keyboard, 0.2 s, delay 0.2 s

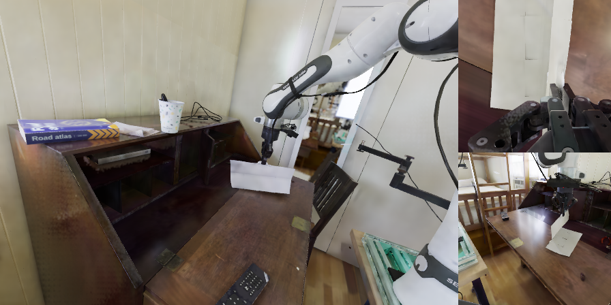R 215 299 814, 1 100 2, 0 2 -100, 9. Camera 447, 5 33 94, 99 -17 0

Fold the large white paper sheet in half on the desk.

> d1 x9
